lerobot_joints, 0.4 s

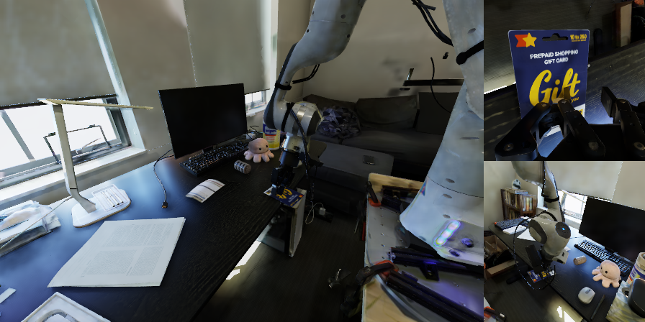R joints -8 26 -3 -140 73 147 -65, 429 -23 25, 13 47 -87, 20 85 49, 45. Camera 215 531 452, 50 -75 -44, -84 -54 -5
{"j1.pos": -8.0, "j2.pos": 26.2, "j3.pos": -3.0, "j4.pos": -140.3, "j5.pos": 73.5, "j6.pos": 147.3, "j7.pos": -65.4, "grip.pos": 51}

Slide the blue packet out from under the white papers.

{"j1.pos": -7.1, "j2.pos": 22.9, "j3.pos": -3.9, "j4.pos": -143.3, "j5.pos": 70.1, "j6.pos": 148.1, "j7.pos": -62.3, "grip.pos": 51}
